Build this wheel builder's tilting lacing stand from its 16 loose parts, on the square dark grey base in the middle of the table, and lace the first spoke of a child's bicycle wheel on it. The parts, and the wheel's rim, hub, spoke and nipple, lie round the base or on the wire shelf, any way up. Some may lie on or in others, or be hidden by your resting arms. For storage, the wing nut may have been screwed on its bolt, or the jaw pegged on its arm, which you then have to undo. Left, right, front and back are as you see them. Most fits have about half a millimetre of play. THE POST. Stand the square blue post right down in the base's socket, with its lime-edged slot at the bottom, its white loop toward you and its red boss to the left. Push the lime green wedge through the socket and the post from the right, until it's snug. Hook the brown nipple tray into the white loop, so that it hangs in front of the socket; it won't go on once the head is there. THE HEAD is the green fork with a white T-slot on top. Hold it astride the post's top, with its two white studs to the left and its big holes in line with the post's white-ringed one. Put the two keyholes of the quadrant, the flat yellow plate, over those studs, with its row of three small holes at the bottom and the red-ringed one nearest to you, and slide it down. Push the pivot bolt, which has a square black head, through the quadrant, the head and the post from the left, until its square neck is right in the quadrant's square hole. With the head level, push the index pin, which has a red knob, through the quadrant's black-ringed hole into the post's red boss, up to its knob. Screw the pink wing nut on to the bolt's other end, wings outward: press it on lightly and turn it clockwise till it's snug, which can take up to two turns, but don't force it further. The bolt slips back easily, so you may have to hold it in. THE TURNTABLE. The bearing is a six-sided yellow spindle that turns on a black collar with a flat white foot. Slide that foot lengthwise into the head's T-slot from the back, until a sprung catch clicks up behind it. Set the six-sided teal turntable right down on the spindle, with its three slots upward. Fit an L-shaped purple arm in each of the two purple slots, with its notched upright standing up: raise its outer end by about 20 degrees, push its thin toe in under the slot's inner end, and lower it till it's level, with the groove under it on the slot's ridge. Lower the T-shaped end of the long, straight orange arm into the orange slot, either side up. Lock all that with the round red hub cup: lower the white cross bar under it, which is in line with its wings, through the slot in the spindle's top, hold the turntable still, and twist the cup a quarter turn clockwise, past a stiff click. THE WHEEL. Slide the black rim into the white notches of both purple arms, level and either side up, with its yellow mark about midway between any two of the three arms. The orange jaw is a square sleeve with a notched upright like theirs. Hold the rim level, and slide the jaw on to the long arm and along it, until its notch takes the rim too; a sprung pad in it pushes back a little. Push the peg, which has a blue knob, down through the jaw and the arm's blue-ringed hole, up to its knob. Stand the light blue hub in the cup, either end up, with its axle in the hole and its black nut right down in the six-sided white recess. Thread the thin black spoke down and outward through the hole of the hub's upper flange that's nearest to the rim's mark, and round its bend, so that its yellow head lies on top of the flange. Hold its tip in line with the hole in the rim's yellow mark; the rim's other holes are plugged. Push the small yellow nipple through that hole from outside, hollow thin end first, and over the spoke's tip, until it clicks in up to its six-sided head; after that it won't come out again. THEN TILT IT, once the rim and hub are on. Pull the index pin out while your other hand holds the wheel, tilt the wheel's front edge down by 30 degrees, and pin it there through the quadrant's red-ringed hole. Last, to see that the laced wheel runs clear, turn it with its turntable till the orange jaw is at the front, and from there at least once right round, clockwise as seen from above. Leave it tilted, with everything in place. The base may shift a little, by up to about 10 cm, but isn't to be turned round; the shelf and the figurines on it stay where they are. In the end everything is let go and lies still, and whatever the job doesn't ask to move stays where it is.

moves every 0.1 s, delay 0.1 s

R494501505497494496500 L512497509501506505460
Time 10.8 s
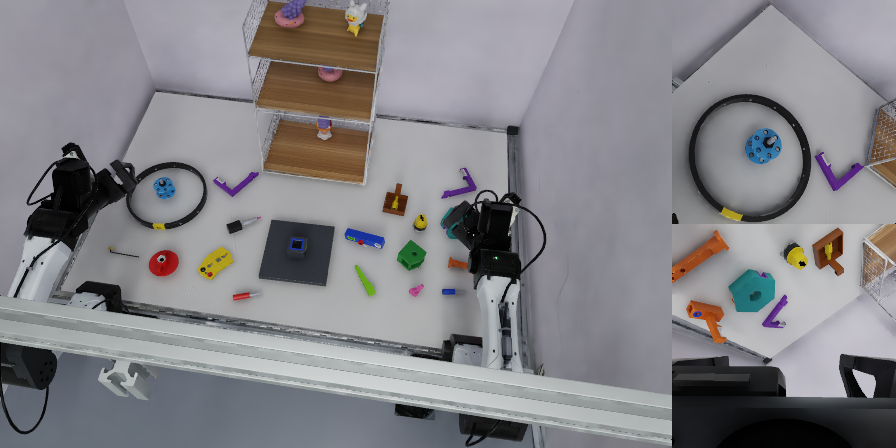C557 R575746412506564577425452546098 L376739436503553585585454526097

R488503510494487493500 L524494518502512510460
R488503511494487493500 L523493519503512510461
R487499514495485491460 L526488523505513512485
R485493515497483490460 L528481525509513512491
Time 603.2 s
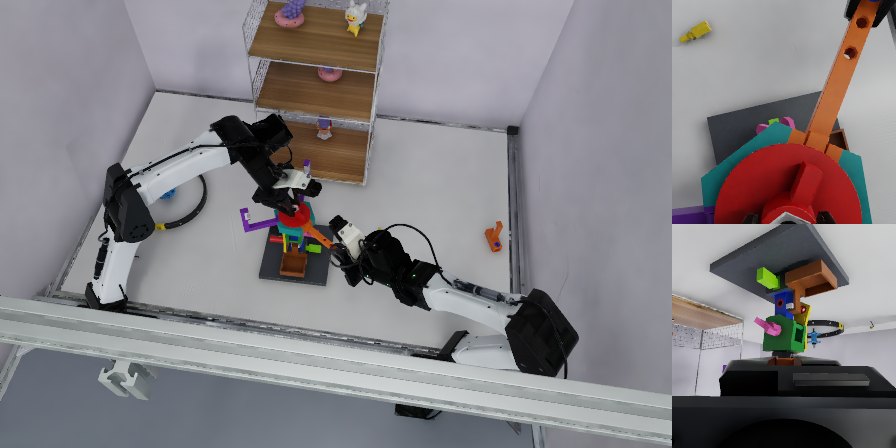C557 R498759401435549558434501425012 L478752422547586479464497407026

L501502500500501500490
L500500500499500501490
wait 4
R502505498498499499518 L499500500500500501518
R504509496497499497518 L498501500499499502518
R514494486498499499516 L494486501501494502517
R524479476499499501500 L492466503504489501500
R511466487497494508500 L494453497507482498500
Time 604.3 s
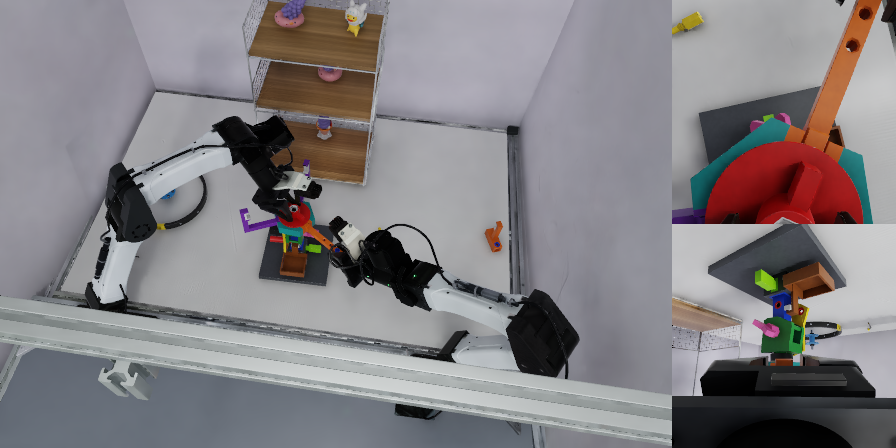C557 R499758400434549557434500425028 L477754422545587478466493406043

R493463502494490514500 L498442492510478496500
R479479522490488513500 L502439488512477492500
R473494531488487511500 L503436486513478488500
R474493529491487513500 L503442491511479487500
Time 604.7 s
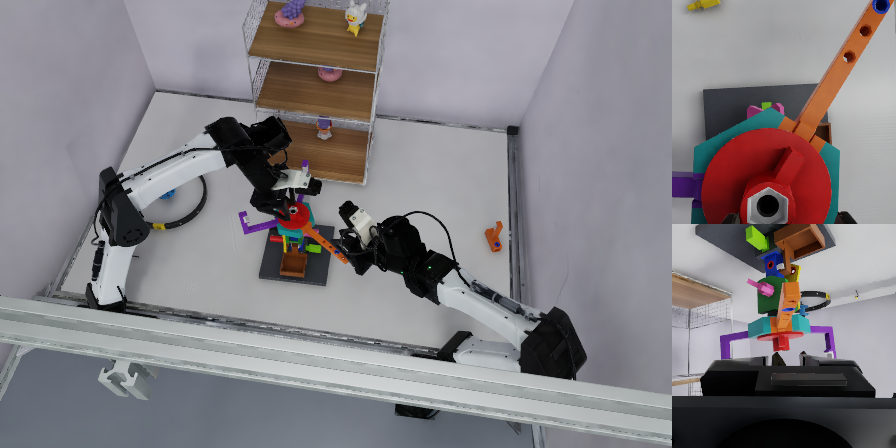C557 R498748404425544550440489421028 L475745417544589489485496401043

R490491529495494511500 L503447497510479486500
R504489530499501507500 L504450501509479486500
R517497532499507502500 L504452499509480485500
R516502526498507500500 L504454500509484485500
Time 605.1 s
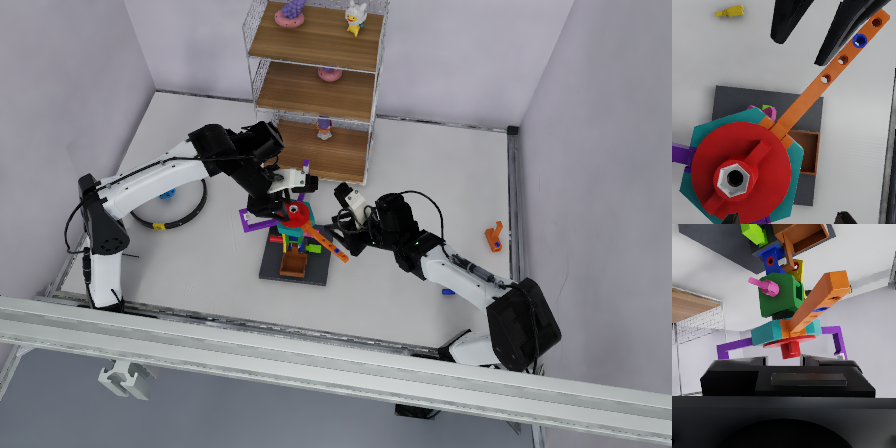C557 R497748413422542546443481420028 L475740414547588499500499400043

R522508525498509497500 L503450499509485484500
R528511524497511495500 L502447499508484482500
R535514527497514493500 L502446497508483481500
R528512520497511494500 L502451498507487483500
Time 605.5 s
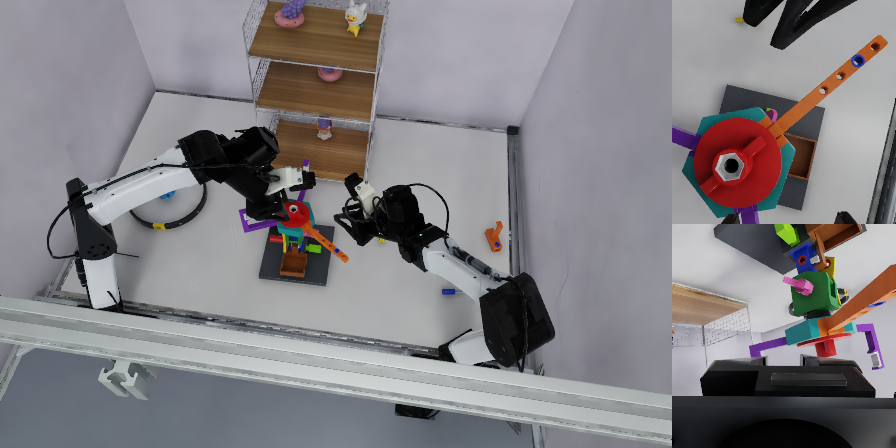C557 R503750421427544552435480426028 L474735411550586508513502401043

R531516518497512492516 L502448499507486481500
R534518517496513491516 L501448501506484480500
R542521521495515490510 L499446500506482479500
R547524521494517489500 L499442498506482477500
